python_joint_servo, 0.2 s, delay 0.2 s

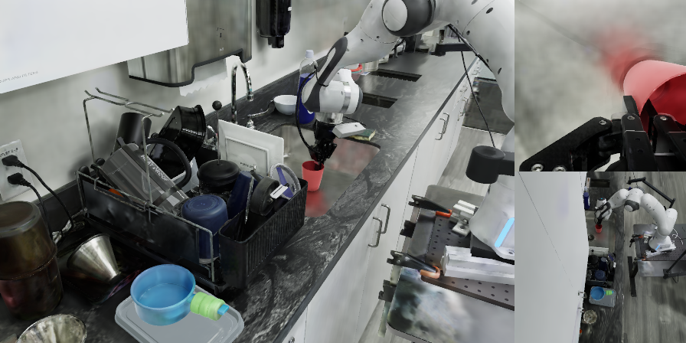R joints -27 57 -7 -95 28 147 -35, 543 -336 72, 6 15 -99, 35 92 16, 4. Camera 159 918 776, 39 -78 -49, -89 -45 1
arm.servo_j([-0.472, 0.986, -0.117, -1.665, 0.489, 2.565, -0.610])
arm.gripper.move(0.004)

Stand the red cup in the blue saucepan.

arm.servo_j([-0.426, 0.796, -0.163, -1.789, 0.469, 2.495, -0.570])
arm.gripper.move(0.001)
